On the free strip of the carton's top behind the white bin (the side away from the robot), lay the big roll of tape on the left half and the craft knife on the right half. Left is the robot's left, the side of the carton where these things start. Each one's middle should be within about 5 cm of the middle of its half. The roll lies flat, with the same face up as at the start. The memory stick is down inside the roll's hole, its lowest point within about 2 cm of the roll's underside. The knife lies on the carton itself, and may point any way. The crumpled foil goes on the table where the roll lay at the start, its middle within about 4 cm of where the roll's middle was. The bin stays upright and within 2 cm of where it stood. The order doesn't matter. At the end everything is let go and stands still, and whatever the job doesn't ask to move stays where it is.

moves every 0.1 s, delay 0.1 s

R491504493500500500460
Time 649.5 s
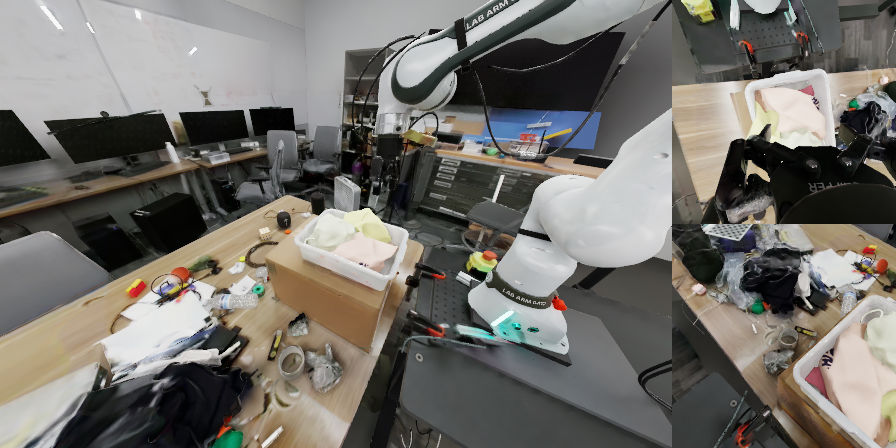C536 R540569381500596473439479424101e630466331

R483508487500500500460
R472512478500501500460
R464516472500503499464
R460517469500505499475
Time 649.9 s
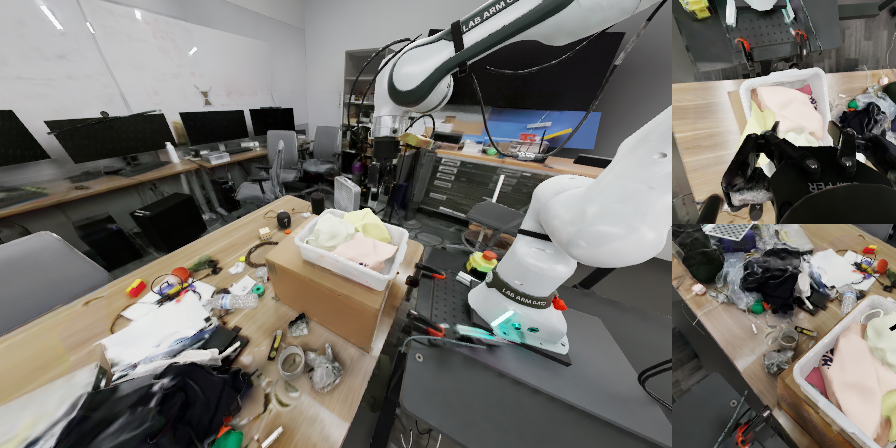C536 R534571377501596473439479423066e628466331

R470513478500504499486
R470512479499505499500
R467511479499507499500
R462512475499508499500
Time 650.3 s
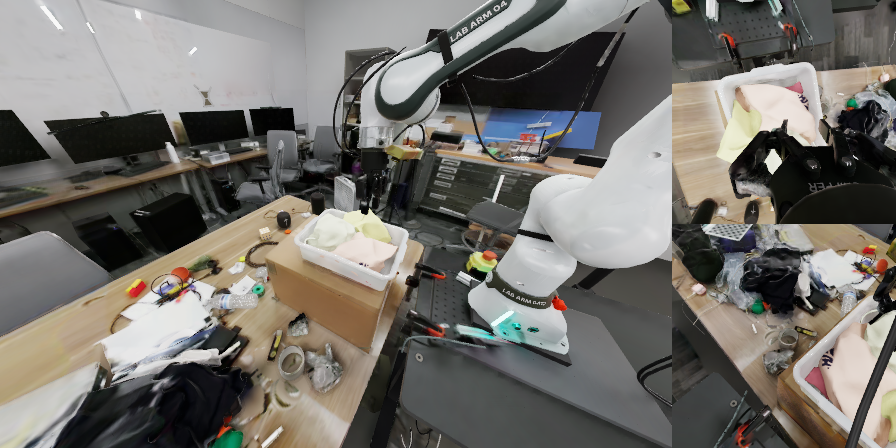C536 R527576370501596473437480425052e622466333

R467509479500507499500
R465510478500508499500
R463511477499509498500
R459512474499511498500
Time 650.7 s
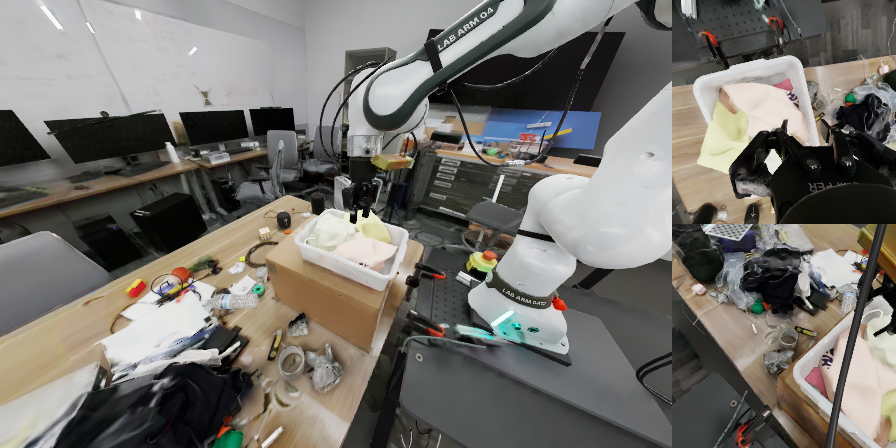C536 R518580363501597474432481429052e617466334

R466510479499509498500
R464512478499509498500
R462512477499510498500
R459513473499511498500
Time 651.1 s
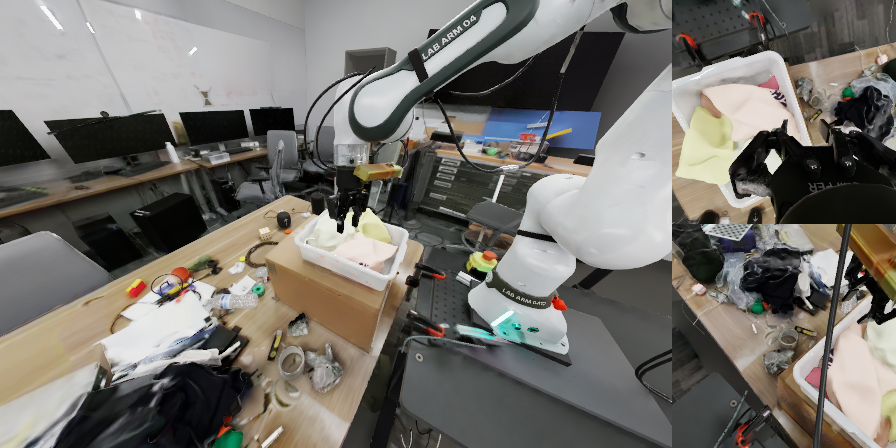C536 R509584356501597474426483434052e610467336

R465511478499509498500
R465513477499509498500
R463515477499510498500
R459518475499511498500
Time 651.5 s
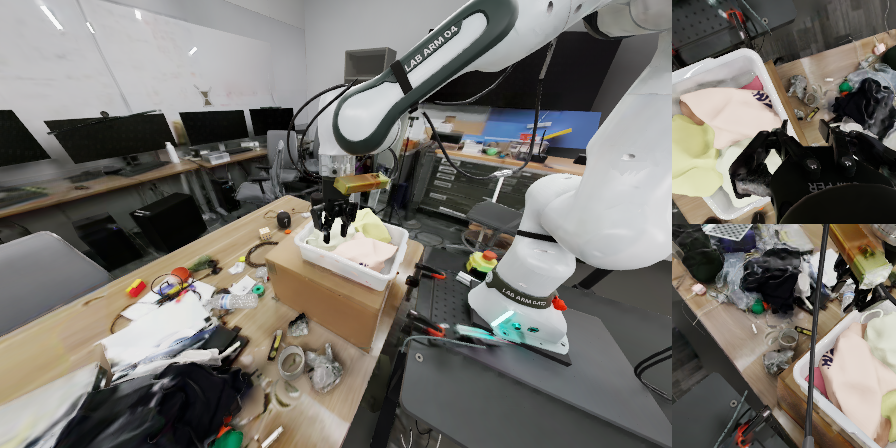C536 R501588349500597475421485440052e602469337

R465515479499509498500
R465518479499509498500
R464521480499510498500
R461524479499511498500
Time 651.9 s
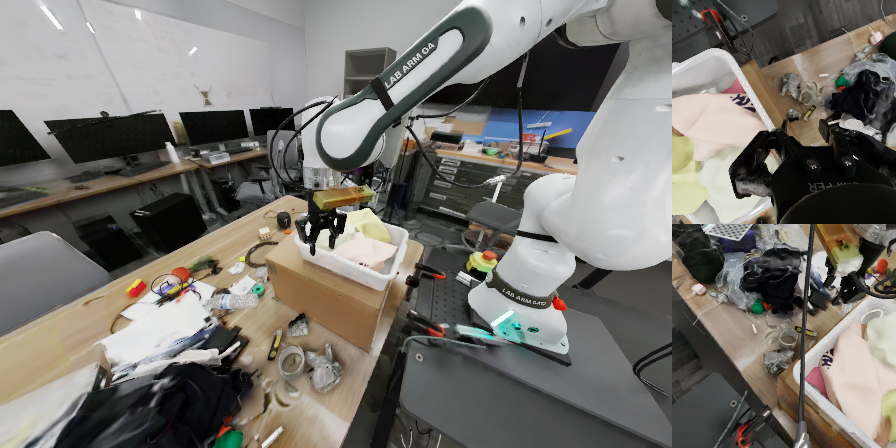C536 R492593343500597475417486447052e594472338

R467520482499509498500
R467523483499509497500
R466527484500510497500
R463531484500511497500
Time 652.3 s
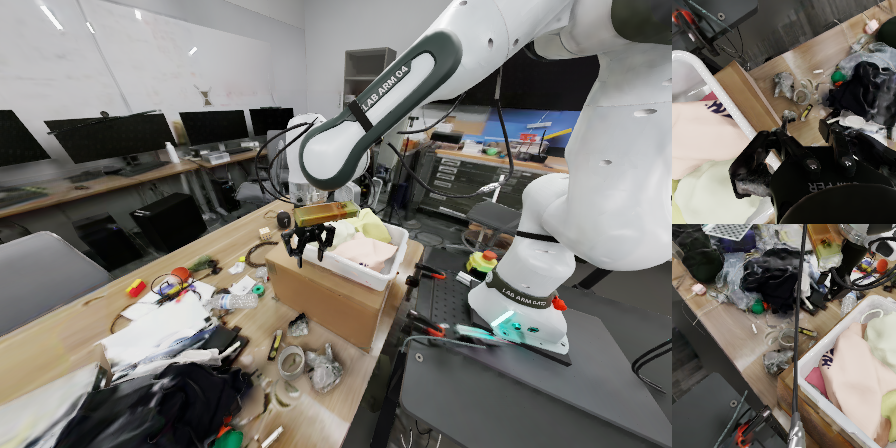C536 R484600338500597474412488454052e585476339

R469526487500509498500
R470529489500509498500
R470532491501509498500
R468536491501510497500
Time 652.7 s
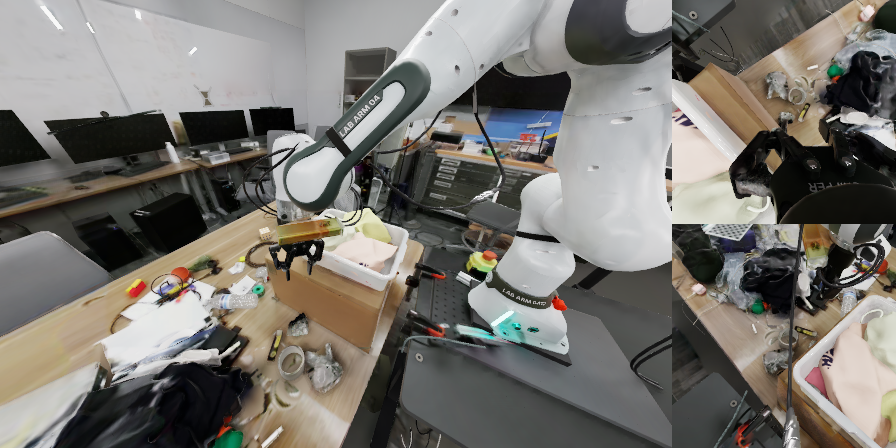C536 R477609334500597474408489461052e576481340

R473530493501508497500
R473534495501509497500
R473537498501509497500
R472541499502510497500
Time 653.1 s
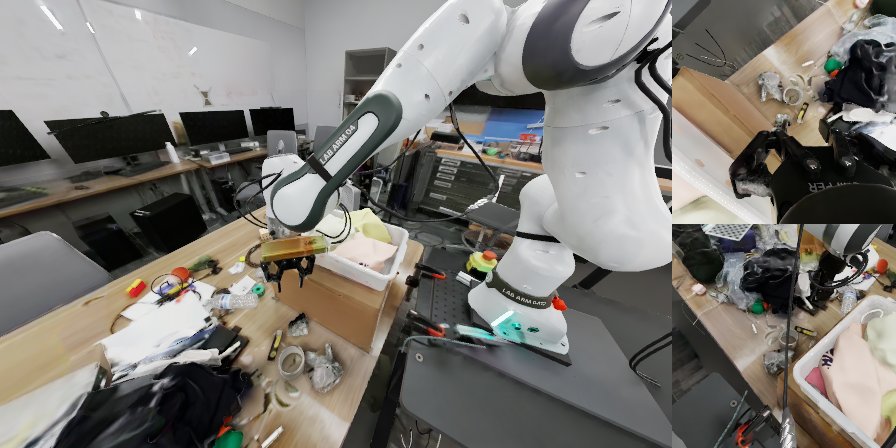C536 R471619331500596473405492469052e568488340

R477534500502508498500
R477536501502508498500
R478538502502509498500
R477542503502510497500
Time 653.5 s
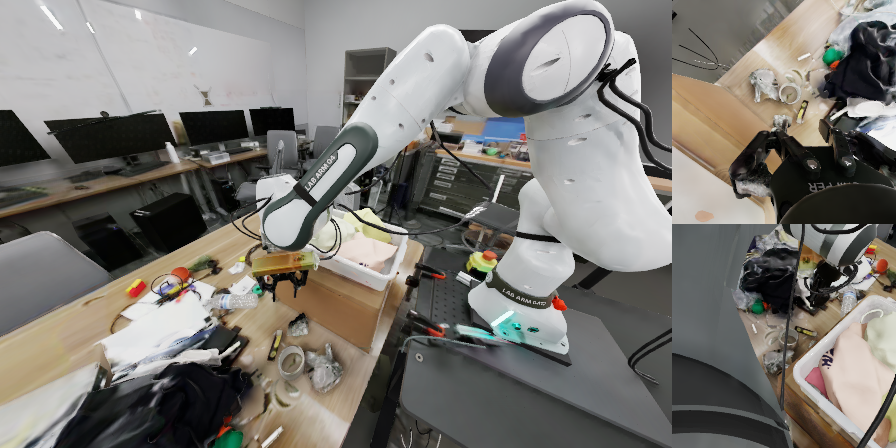C536 R466630331500597474403494476052e561496340

R480535502501509498500
R479538502501509498500
R479540503501510498500
R478544503501511498500
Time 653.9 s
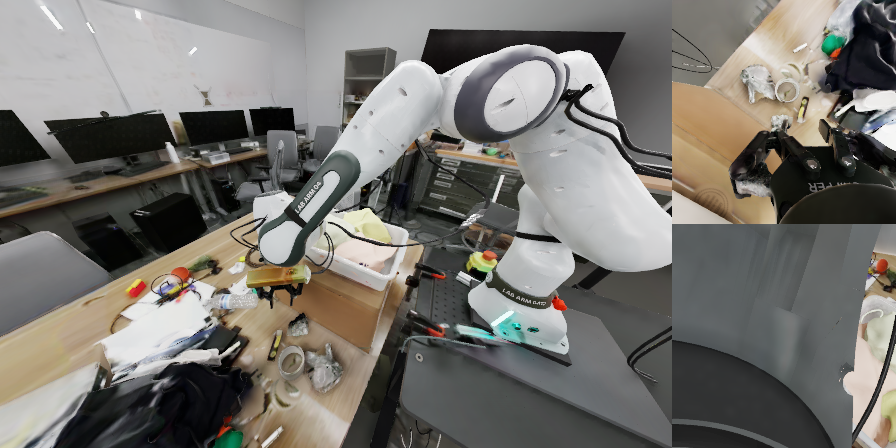C536 R462641331500597475401496484052e555505340

R480536502501509498500
R480538501500508498500
R478539501500509498500
R476543501500509498500
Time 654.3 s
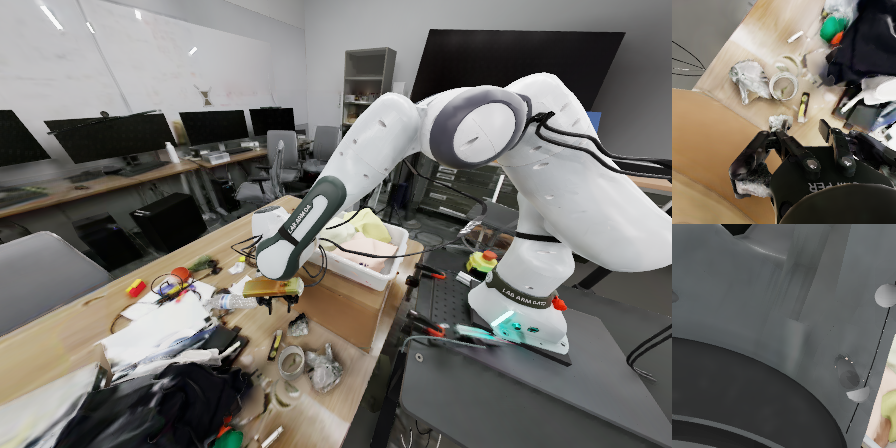C536 R459652332501597475400498491052e549514340

R480536501500508499500
R480539501500507499500
R479540501500506499500
R478540501501506499500
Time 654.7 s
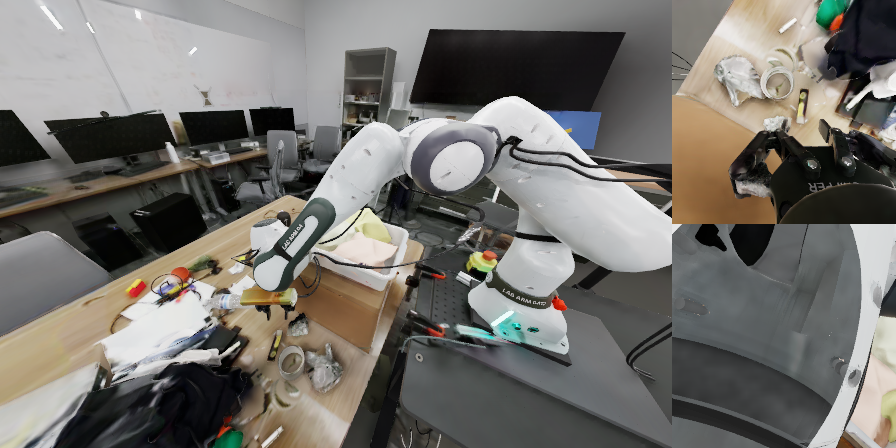C536 R455664333501597475400500496052e545525340

R480537501501506499500
R482532500500505499500
R484526499500504499500
R486521499
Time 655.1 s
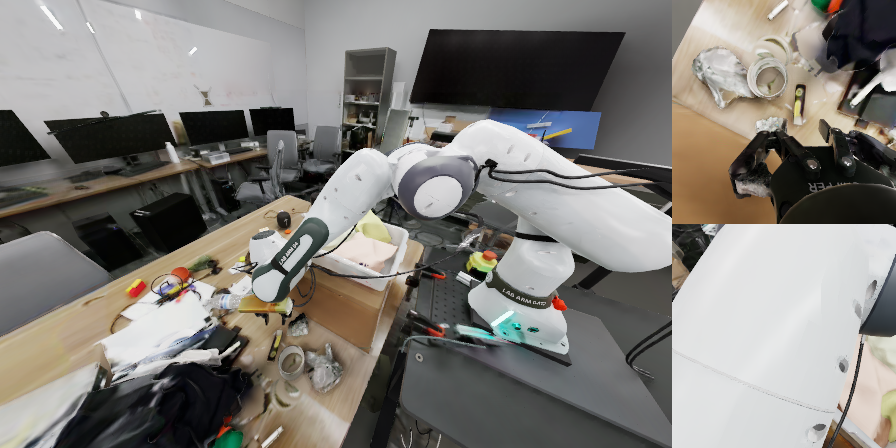C536 R450672334499597476400499500052e543535340

R491524500
R494522501
R494517501
R494513500
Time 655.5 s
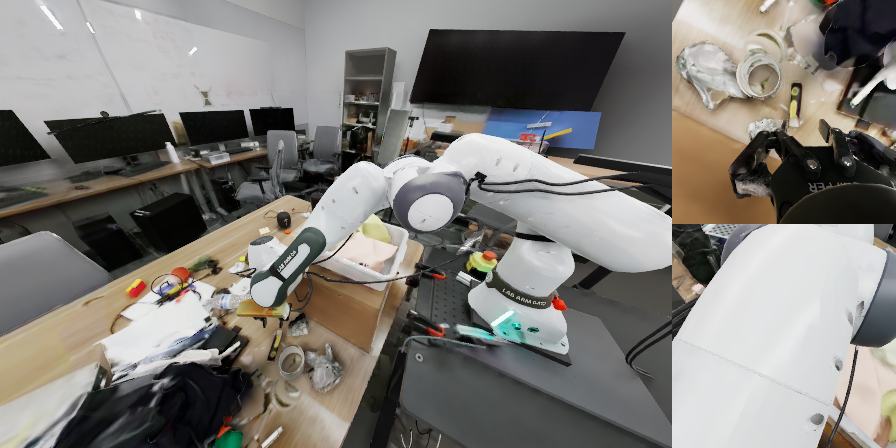C536 R449678334499597476400499500052e542541339

R494510500
R494510500
R496507499
R497504499
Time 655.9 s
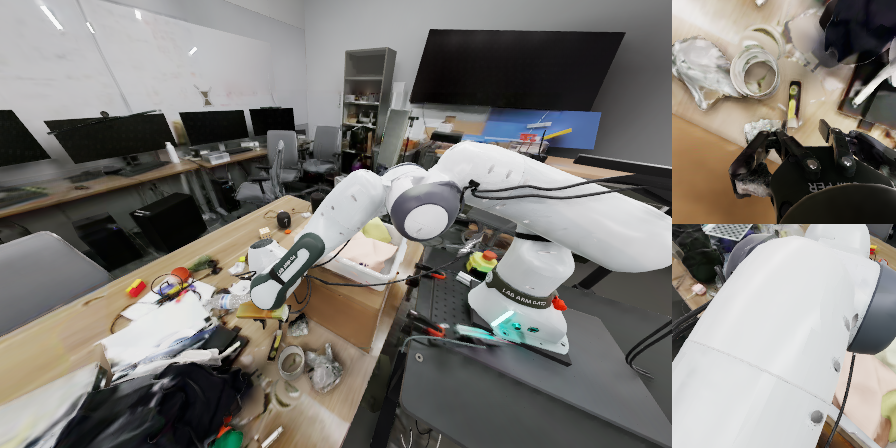C536 R448681334499597476400499500052e542545339

R498502499
R499500498
R499500498
hold
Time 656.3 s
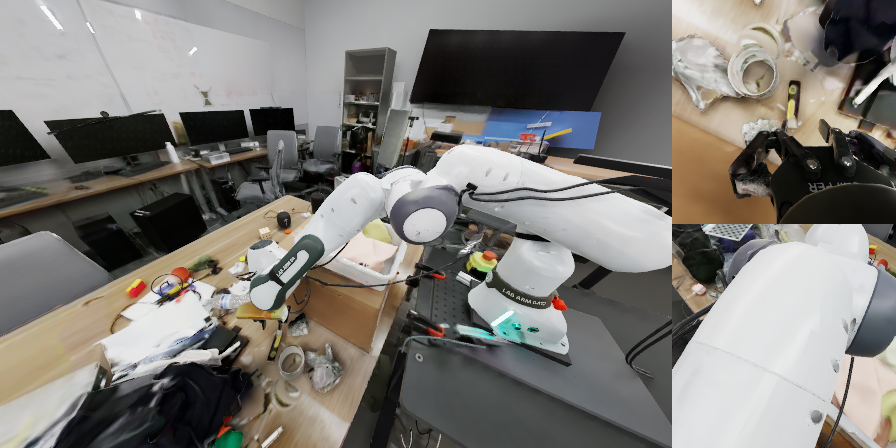C536 R447681334500597476400500501052e542547339

hold
hold
hold
hold
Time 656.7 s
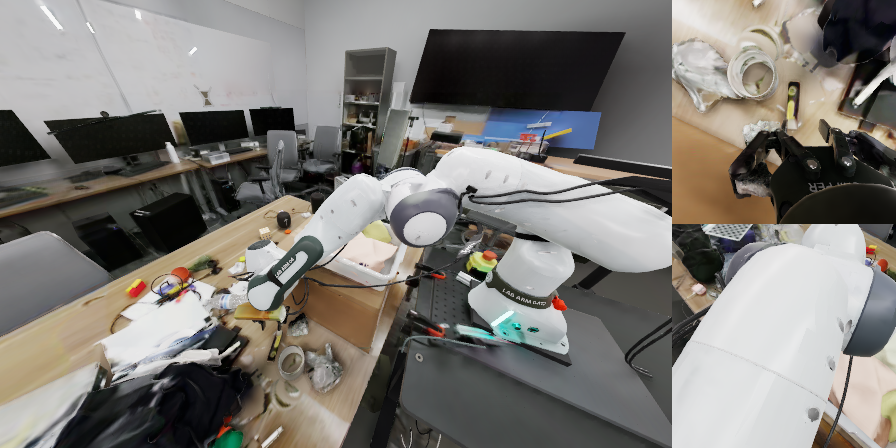C536 R447681334500597476400501501052e542548339

hold
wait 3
R505502493501502500500
R510506486502504500500
R511514482502503500500
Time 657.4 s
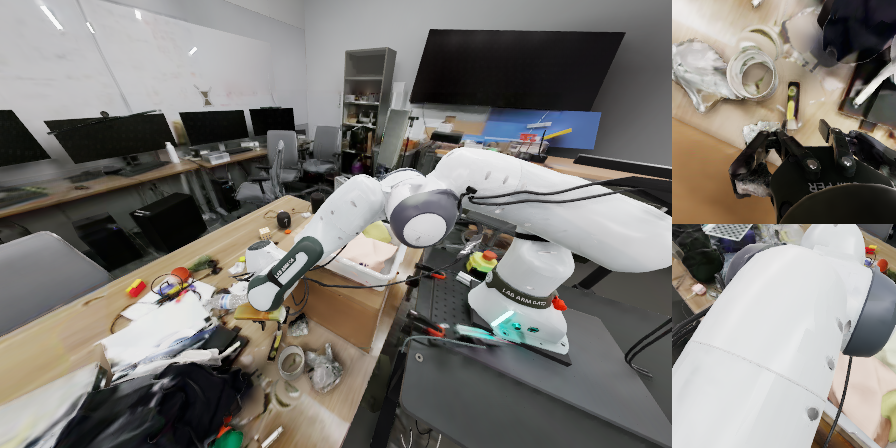C536 R447682332501597476400501503052e542548338

R511521482502502501500
R508517489
R505519495
R502518499
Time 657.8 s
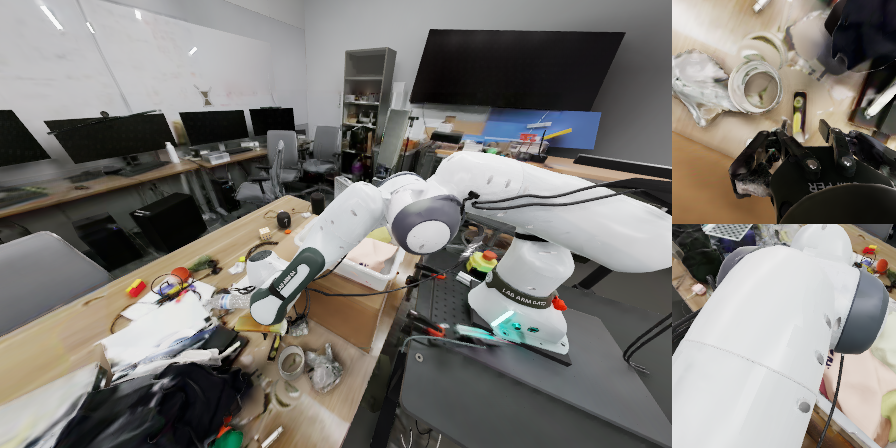C536 R450687327501597477400502504052e542550335

R499518500
R497514500
R495513499
R494512498
